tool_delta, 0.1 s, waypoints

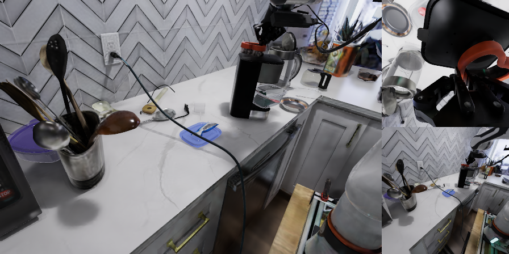R 302 179 933, -7 91 40, -99 -1 -17, 12. Camera 469, 3 53 84, 100 -6 0

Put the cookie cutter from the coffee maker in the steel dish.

R477460467500501500488
